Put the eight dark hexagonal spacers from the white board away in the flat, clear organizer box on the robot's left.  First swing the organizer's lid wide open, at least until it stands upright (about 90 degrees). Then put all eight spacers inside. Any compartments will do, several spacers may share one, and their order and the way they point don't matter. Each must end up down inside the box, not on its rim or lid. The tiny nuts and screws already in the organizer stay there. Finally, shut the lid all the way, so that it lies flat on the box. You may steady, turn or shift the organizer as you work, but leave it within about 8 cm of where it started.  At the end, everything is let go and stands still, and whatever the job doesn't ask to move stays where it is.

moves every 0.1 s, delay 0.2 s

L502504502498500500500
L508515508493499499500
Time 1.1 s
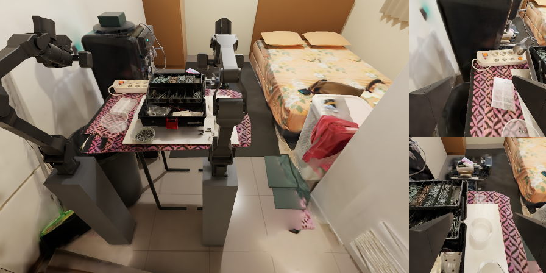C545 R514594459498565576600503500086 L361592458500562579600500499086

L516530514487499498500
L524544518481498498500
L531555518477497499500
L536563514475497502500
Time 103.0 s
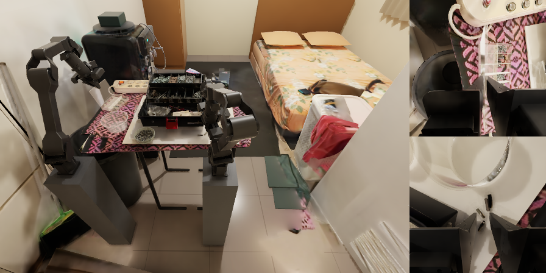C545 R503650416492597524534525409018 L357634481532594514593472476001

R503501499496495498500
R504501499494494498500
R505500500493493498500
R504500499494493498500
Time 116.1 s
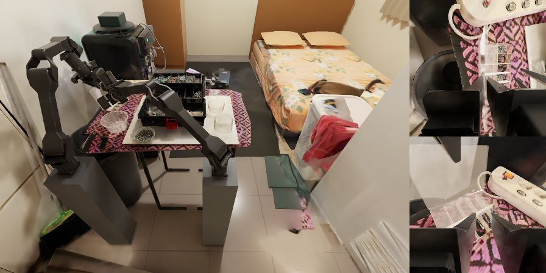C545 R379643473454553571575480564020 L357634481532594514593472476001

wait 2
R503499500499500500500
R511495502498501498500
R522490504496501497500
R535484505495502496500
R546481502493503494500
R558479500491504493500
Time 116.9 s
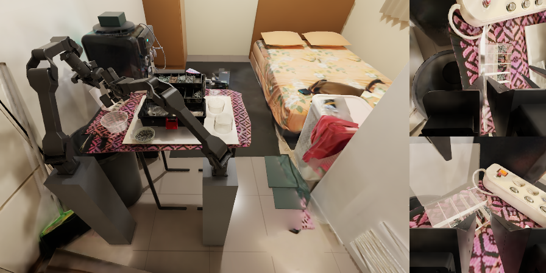C545 R385640474457557570575480563020 L357634481532594514593472476001

R567477495490504493500
R576479489489505493500
R581481479487505493500
R585484470486506493500
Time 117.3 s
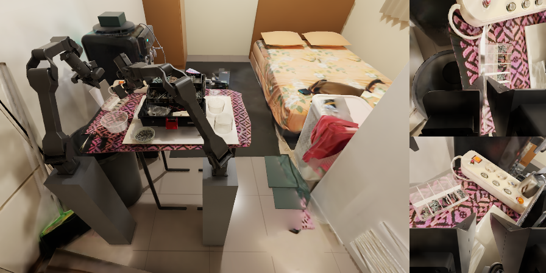C545 R409631474466569564577481561020 L357634481532594514593472476001

R588487462485507493500
R587491454485507494500
R584495446484507495500
R578500440484507496500
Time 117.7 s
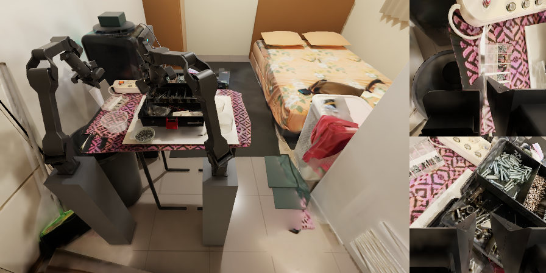C545 R444623462479583551581485557020 L357634481532594514593472476001

R571504437484507497500
R563507437485507497500
R553509438487506498500
R543512443488506499500
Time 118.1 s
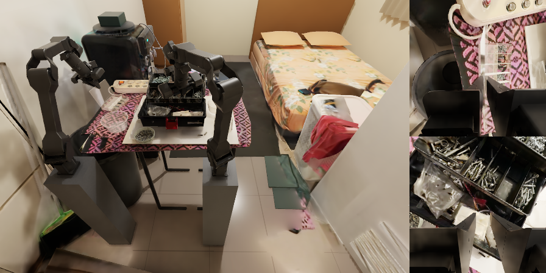C545 R475621438489593534586492551020 L357634481532594514593472476001

R535512450489506499500
R526510459491504500500
R518508469494503500500
R510505482497502500500
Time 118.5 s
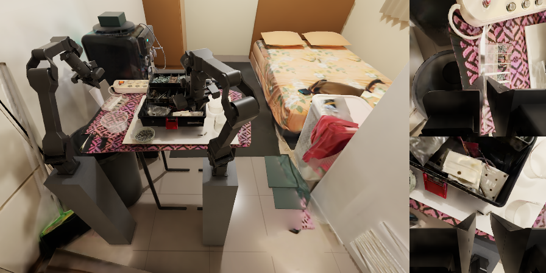C545 R492625417493598519590498544020 L357634481532594514593472476001

R504502493
hold
hold
hold
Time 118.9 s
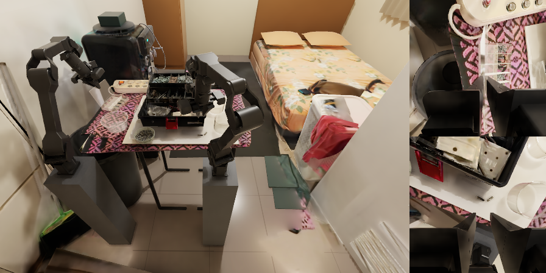C545 R495626410493599515591500542020 L357634481532594514593472476001

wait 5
R500502501500501500500
R501507502501505500500
R501513504502511500500
R502519506502517500500
R503523507503521500500
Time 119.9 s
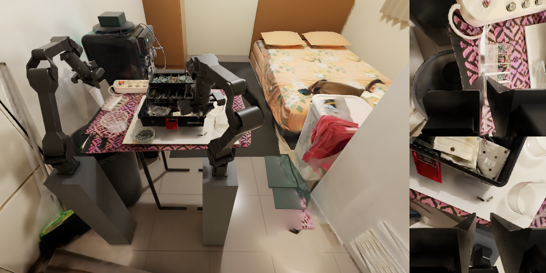C545 R495628411494598516593500538020 L357634481532594514593472476001

R504526508505523500500
R504528507506524501500
R505528505506525501500
R505526504507524502500
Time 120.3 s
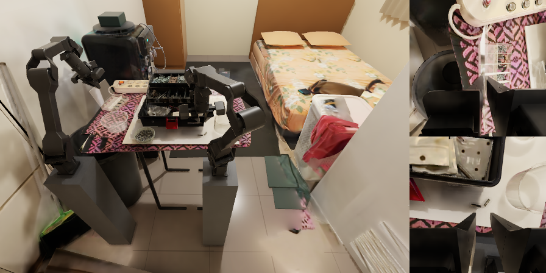C545 R497638413500597523600497509020 L357634481532594514593472476001

R505523503507522503500
R505520502506518503500
R504514502505514502500
R502509501503508501500
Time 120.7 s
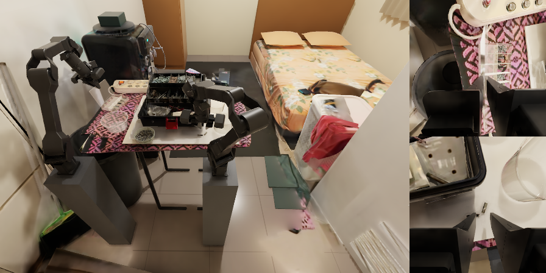C545 R499648415507595531597500477020 L357634481532594514593472476001

R501503500501503501500
hold
hold
hold
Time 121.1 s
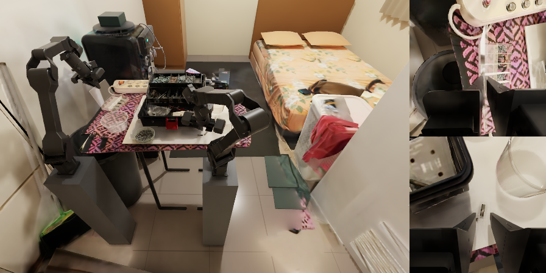C545 R500651415509594533595502468020 L357634481532594514593472476001

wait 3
R500504502500501500500
R500508503500502500500
R501510503
R501510503500502499500
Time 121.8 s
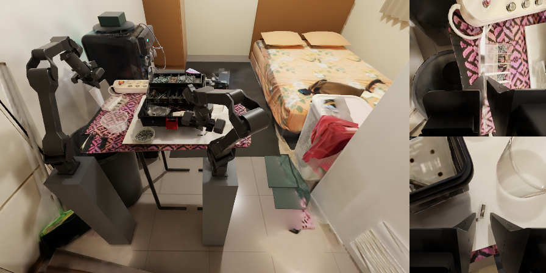C545 R499652416509594533595503467020 L357634481532594514593472476001

R502508503
R502506502
R501505501
R500504501
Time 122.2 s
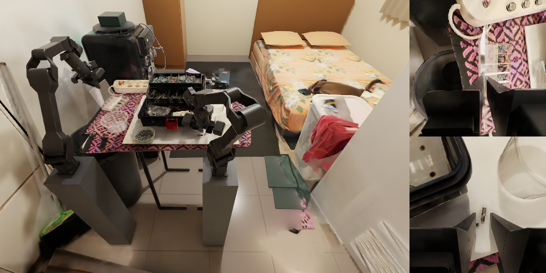C545 R500655417510594533594502465020 L357634481532594514593472476001

R500503501
R500502501
R501502500500500500479
R500501500500500500479
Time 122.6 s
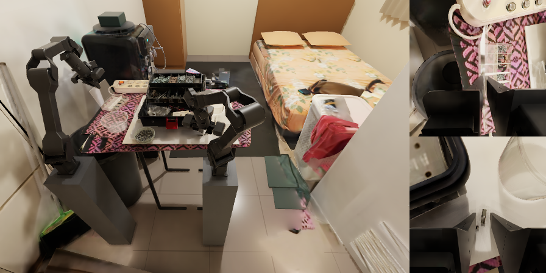C545 R500656417510594533594502465020 L357634481532594514593472476001

R501499500500500500493
R500497502
R500497500
R500497500
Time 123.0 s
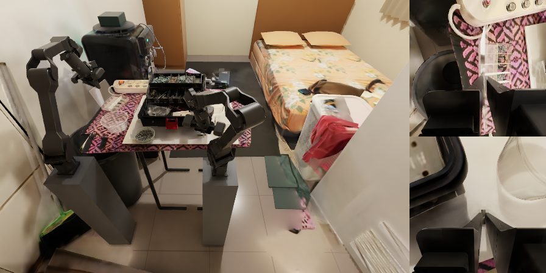C545 R500656417511594533594502465004 L357634481532594514593472476001

R499493498
R498488496
R499491497
R500491497
